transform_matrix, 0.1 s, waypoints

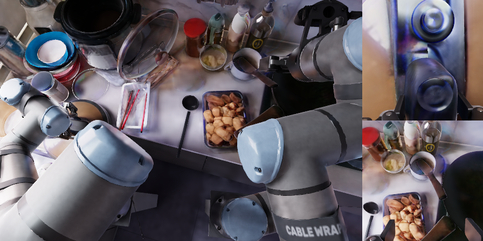R 372 -283 424, 46 0 -89, 0 -100 0, 88. L 267 413 87, -1 -4 -100, 100 -1 -1, 65. Camera 44 -78 904, 33 8 -94, 10 -99 -5
right matrix: 0.887 0.004 0.462 0.372 0.003 -1.000 0.003 -0.283 0.462 -0.001 -0.887 0.424; gripper: 0.088
left matrix: 0.009 1.000 -0.006 0.267 0.999 -0.009 -0.045 0.413 -0.045 -0.006 -0.999 0.087; gripper: 0.065

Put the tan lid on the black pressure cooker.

left matrix: 0.009 1.000 -0.004 0.265 0.984 -0.009 -0.179 0.426 -0.179 -0.002 -0.984 0.108; gripper: 0.026
